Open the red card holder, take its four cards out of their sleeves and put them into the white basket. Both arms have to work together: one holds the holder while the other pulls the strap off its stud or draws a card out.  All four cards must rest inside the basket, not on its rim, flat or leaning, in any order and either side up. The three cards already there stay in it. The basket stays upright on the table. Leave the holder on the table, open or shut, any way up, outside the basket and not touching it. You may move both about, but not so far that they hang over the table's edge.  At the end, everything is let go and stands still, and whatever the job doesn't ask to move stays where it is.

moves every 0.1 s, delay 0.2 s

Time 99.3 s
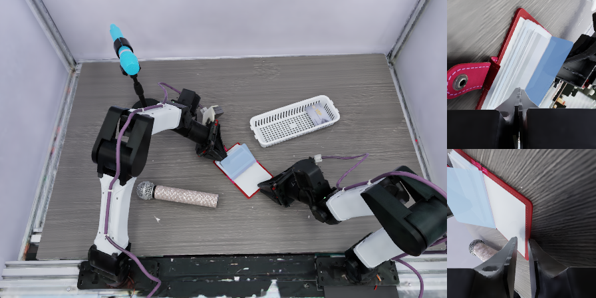C561 R524741351450565556543576450011 L501737371580558483559419497000

R502503499 L525479489504500491500
R502502499 L525479489505500491500
R501502499 L525481490505501491500
R501502499 L525483490505501491500
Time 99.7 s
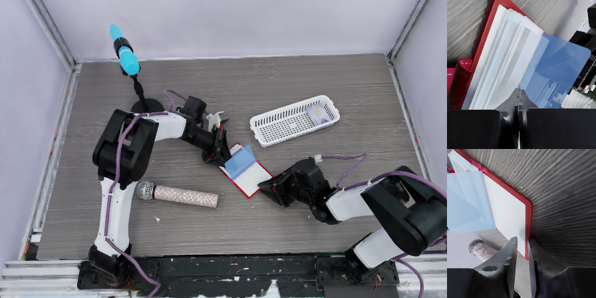C561 R524741351450565556543576450011 L506737365582555483556417499000

R501502499 L524486491505501492500
R502502500 L523489491505501493500
R502502499 L520494492506501494500
R501502499 L518498494506501495500
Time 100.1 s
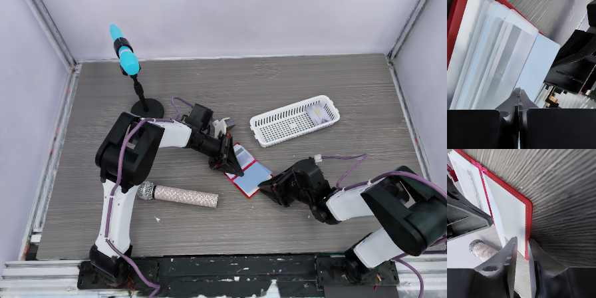C561 R524741351450565556543576450011 L511739361584552483553415500000

R501502499 L511491499505500496500
R501502499 L507484502504501498500
R501502499 L504477503504501499500
R501502499 L502470505504502499500
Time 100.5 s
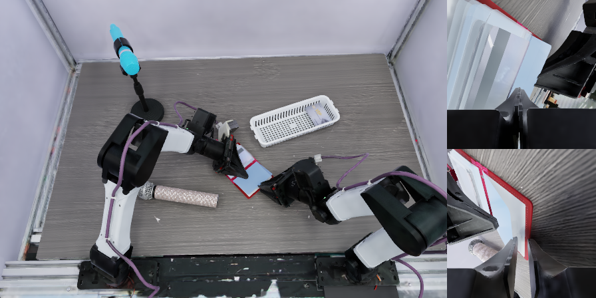C561 R524741351450565556543576451011 L514739360585550484550413499000

R501502499 L492470513505502502500
R502502500 L483470523507502504500
R501502499 L474473530509502506500
R501502499 L466477532509501509500
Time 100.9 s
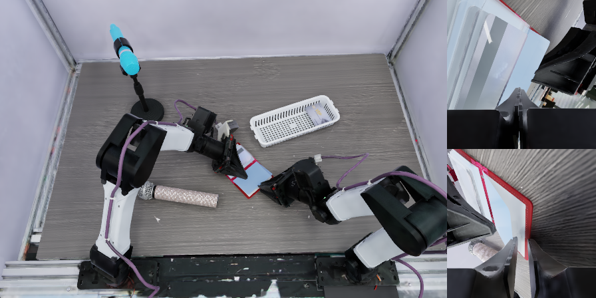C561 R524741351450565556543576451011 L513737359584551482552415501000

R501502499 L464483530508502509500
R501502499 L468487524507503509500
R501502499 L476492517506504507500
R501502499 L479499513504503505500
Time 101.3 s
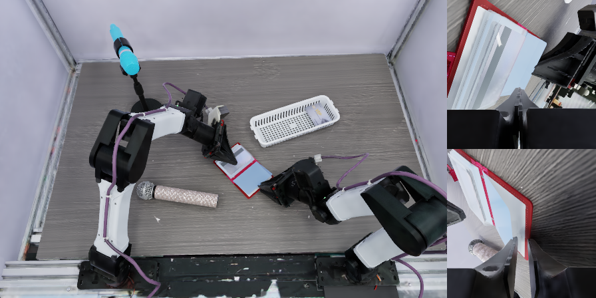C561 R524741351450565556543576451011 L504732369581557485558418497000

R501502499 L482505511502503503500
R501502499 L484506512501502502500
R501502499 L487503514502502501500
R501502499 L490500513503502501500
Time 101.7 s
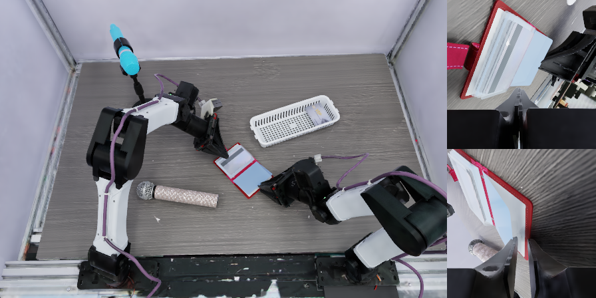C561 R524741351450565556543576451011 L499731373578561485561421495000

R501502499 L493497512504502500500
R501502499 L494500510504502500500
R501502499 L495503509504502500500
R501502499 L496505508504502500500
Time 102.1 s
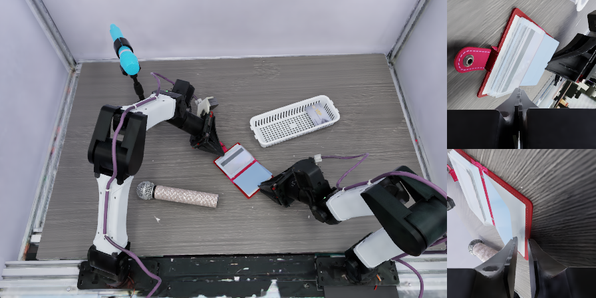C561 R524741351450565556543576451011 L496732375578561485561421495000

R501502499 L497504508504502500500
R501502499 L498501508504501499500
R501502499 L498498509504501499500
R501502499 L498497509504501499500
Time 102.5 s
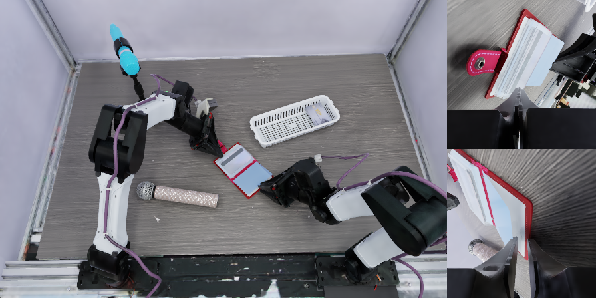C561 R524741351450565556543576451011 L495734375577562484562421495000

R502502500 L499497508504501499500
R502502500 L499497508504501499500
R501502499 L500496507504501499500
R501502499 L500497505
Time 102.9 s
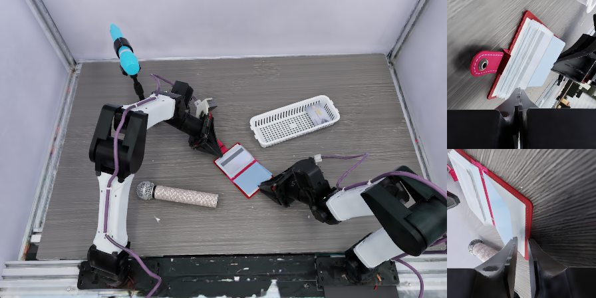C561 R524741351450565556543576451011 L495735376577562484562421494000

R501502499 L500499502
R501502499
R501502499
R501502499
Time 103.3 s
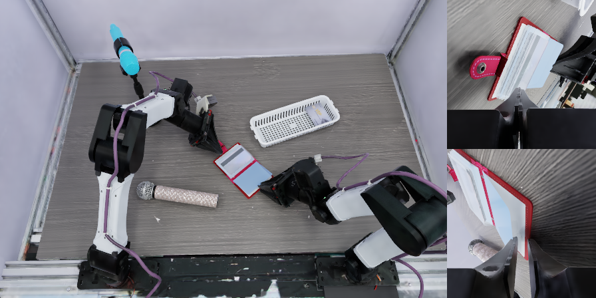C561 R524741351450565556543576451011 L495734378578561486561421491000

R501502499
R501502499
R501502499 L502503497
R501502499 L503505495
R501502499 L505508493
R501502499 L506510490
R502502500 L505509491
R501502499 L504508493
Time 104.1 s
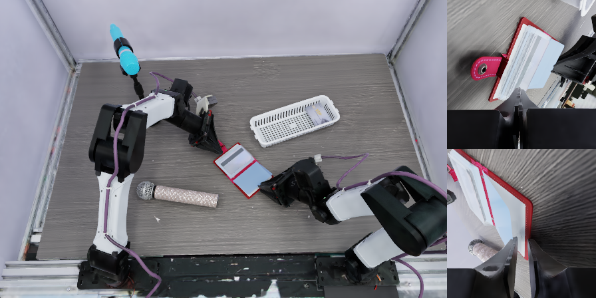C561 R524741351450565556543576451011 L495734377578561486561421491000

R501502499 L505508494
R501502499 L505509494
R501502499 L504511493
R501502499 L504512493
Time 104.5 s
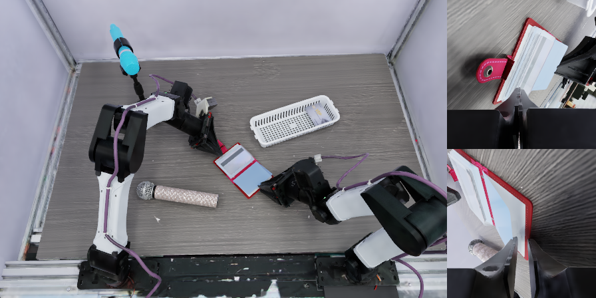C561 R524741351450565556543576451011 L495736377578561487561421491000

R501502499 L504514492497500501500
R501502499 L504512492497500501500
R501502499 L503509492497500501500
R501502499 L504506492
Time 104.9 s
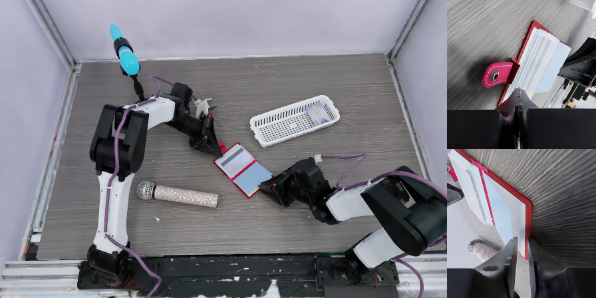C561 R524741351450565556543576451011 L495738377578561487560421491000

R501502499 L504505492
R501502499 L504505492
R501502499 L504505492
R501502499 L503504493
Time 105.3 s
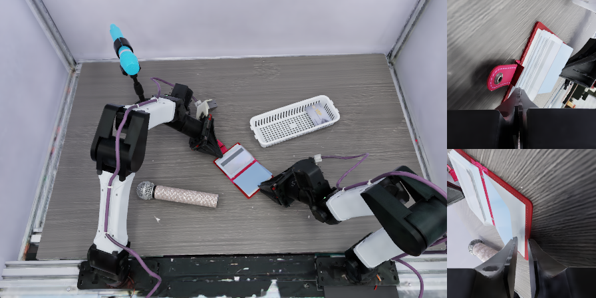C561 R524741351450565556543576451011 L495739377578561487561421491000

R501502499 L503502495
R501502499 L503502494
R501502499 L502501494
R501502499 L502501494
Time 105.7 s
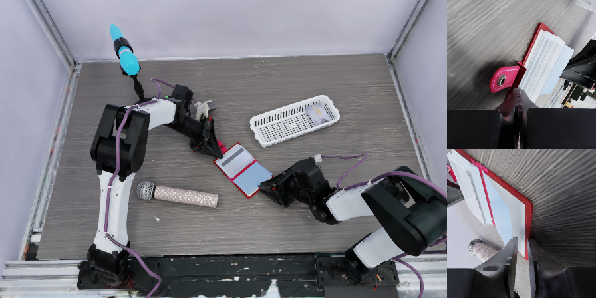C561 R524741351450565556543576451011 L495739377578561487561421492000

R501502499 L502501494
R501502499 L502501495
R501502499 L502501495
R501502499 L502500495
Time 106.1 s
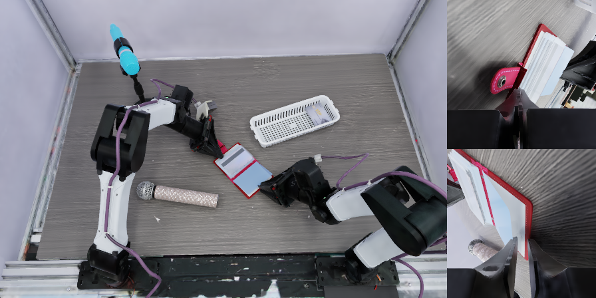C561 R524741351450565556543576451011 L495740377578561487561421492000

R501502500 L501501495
R502502500 L501501495
R501502499 L502500495
R501502499 L501500495
R501502499 L502500495
R502502500 L502500495
R501502499 L499500497
R501502499 L497500499
R501502499 L495499501
R501502500 L495499501
R501502499 L495497501
R501502499 L494496501
R501502499 L494496501
R501502499 L495496501
R501502499 L495496502
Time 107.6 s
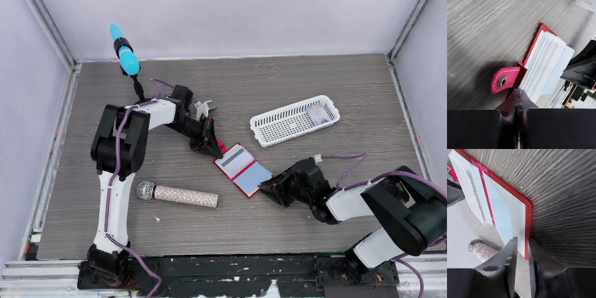C561 R524741351450565556543576451011 L495740377578561487561421492000

R501502499 L495496502
R501502499 L495496502
R501502499 L495496502
R501502499 L496496503
R501502499 L497497504
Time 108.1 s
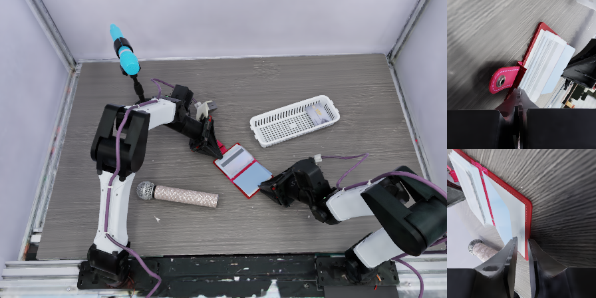C561 R524741351450565556543576451011 L495739376577562486561421492000

R501502499 L498498507
R501502499 L499498508503499499500
R501502499 L499498508503499499500
R501502499 L499498508503499498500
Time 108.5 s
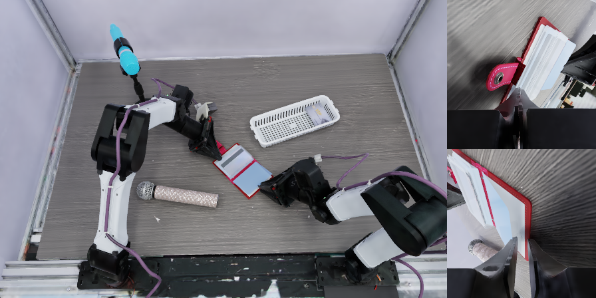C561 R524741351450565556543576451011 L494739375576562483562422493000

R501502499 L500498507503499498500
R501502499 L501498506503499499500
R501502499 L501498504
R501502499 L501498504
